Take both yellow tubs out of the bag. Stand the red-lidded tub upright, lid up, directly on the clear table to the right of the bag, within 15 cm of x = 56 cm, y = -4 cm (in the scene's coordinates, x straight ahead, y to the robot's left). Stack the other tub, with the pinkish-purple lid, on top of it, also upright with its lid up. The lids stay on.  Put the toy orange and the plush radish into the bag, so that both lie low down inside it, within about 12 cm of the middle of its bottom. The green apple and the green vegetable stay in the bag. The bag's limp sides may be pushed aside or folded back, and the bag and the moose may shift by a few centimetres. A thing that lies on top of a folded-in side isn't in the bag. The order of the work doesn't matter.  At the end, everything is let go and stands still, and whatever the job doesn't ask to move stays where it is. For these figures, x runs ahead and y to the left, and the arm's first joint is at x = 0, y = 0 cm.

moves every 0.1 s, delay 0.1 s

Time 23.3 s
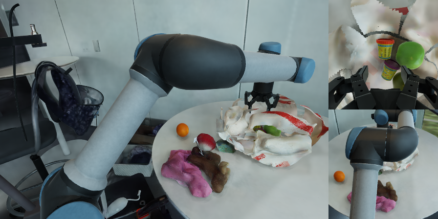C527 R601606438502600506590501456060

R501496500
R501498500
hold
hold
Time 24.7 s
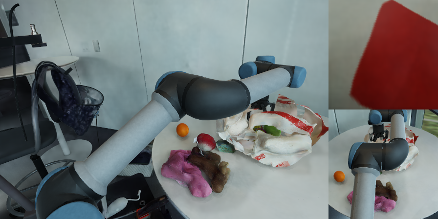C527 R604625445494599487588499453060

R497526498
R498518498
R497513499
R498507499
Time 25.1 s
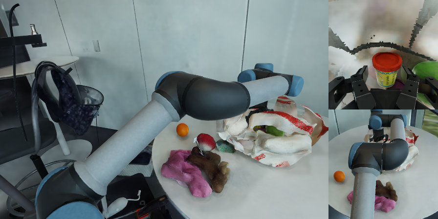C527 R604630445494599487588499453060

R498507499
R498506500499500501460
R499504500500500500460
R499504500500500500460
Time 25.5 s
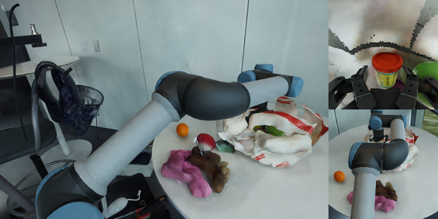C527 R604630445494599487588499453044

R498505500500500500460
R499504500499500501460
R498505500499500501460
R499504500499500501460
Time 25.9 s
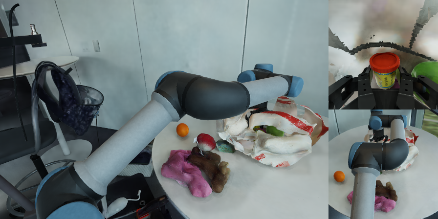C527 R604631445494599487588499453042

R498504500
R498504500
R498505500
R499504500
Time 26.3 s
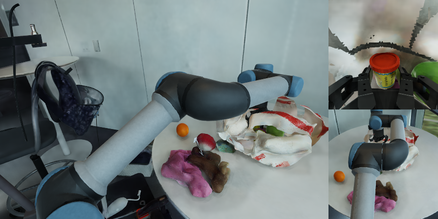C527 R604631445494599486588499453042

R498504500
R498496500
R498487500
R498471499
R499458499501499500490
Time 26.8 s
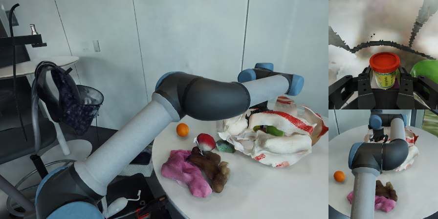C527 R603628444493599486588500453042

R499443496504497498490
R499435492507494497490
R498425486509492496490
R498421484509491496490
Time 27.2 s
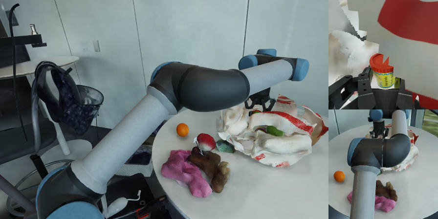C527 R602608442495599491591501458042

R499431476509491499490
R500444469509490503490
R503467451509486511490
R505478438509483516490
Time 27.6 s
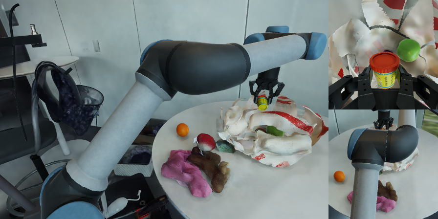C527 R602589431492600501595508471042

R503490423512481520490
R499492419515481521490
R493493416521482520490
R490493417525483519490
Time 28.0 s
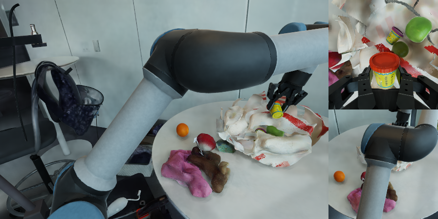C527 R602588403464592513593536498042

R484493419531487516490
R482493422534489513490
R480499430536493508490
R480505436536496505490
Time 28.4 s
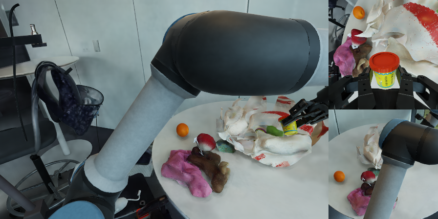C527 R596587375444573540583547529042

R481524446534500500490
R483538451532503497490
R484552454532507493490
R485555454532509491490
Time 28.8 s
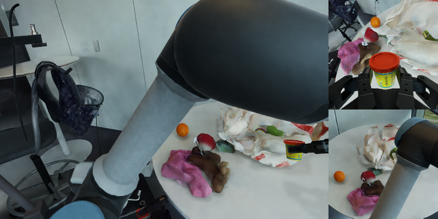C527 R589600356446551567584531544042

R487550461528510490490
R491544468522509490490
R495533481514506494490
R497530488508504496490
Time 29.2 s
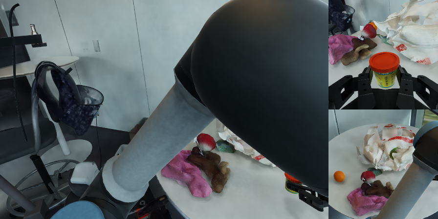C527 R584617344460533585591507540042

R500526496503502499490
R500527498
R501523499
R500520499
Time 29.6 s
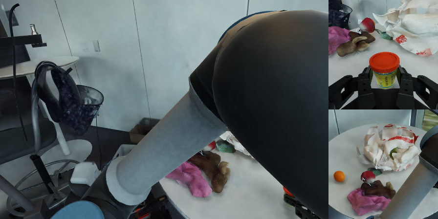C527 R584626343461531587592505539042

R501511499
R501505500
hold
hold
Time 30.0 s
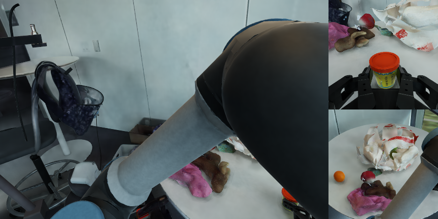C527 R584629343461531587592506539042

R501501499
R502502499
R502502499
R502502500
R501502500
R501503500
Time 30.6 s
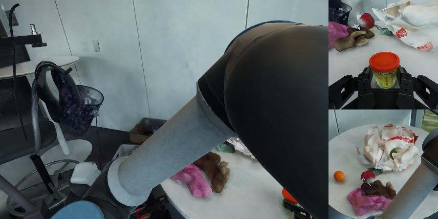C527 R584630343462531587592506539042

R501503500
R500500500
hold
R500499500
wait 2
R500499500500500500533
R500499500500500500533
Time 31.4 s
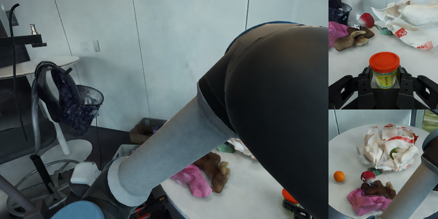C527 R584630343462531587592506539042

R500499500500500500533
R500499500500500500526
R503495493500500500514
R506490486
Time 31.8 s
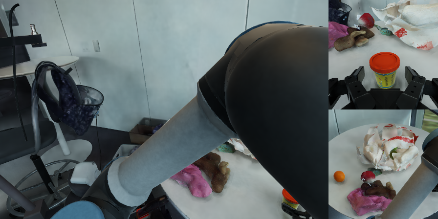C527 R584630343461531587592506539075

R510481478
R511474475
R509460483498500500500
R505450493497499501500
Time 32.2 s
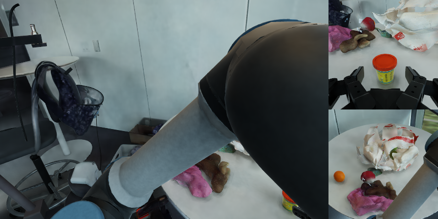C527 R588622335461531587592506539075

R503450512488497506485
R504457524481494510485
R506462539470493514486
R507461544466494515500
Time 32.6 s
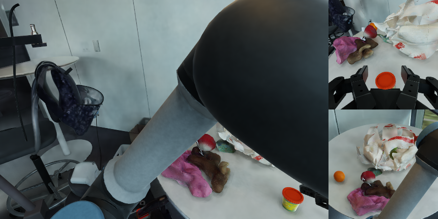C527 R589606342453543577588524541060

R509460550462498513500
R511460551461500510500
R513461554460504504500
R514462556460507501500
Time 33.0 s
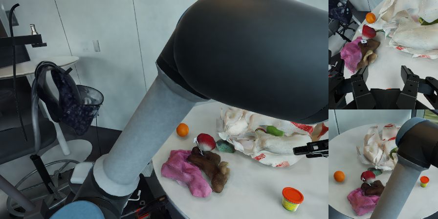C527 R593592360444567549582553522060

R514473561462513496500
R515482564463515493500
R514494569467520488500
R513499572469522486500
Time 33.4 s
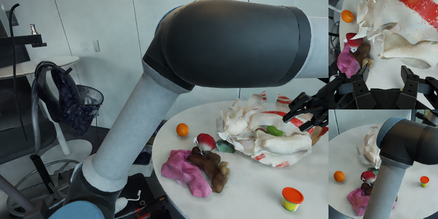C527 R599584383456587522586547482060

R509502577475526482500
R507502580478527480500
R501504576485527479500
R499506571489525480500
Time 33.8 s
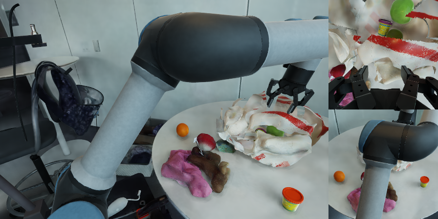C527 R601584411484599505581516444060

R497519553493519485500
R498531539495514489500
R498547517498507495500
R499554508499503498500
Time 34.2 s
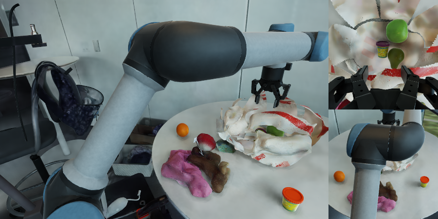C527 R600593427500600500570500428060

R499545500
R500533501
R499516500
R499510500
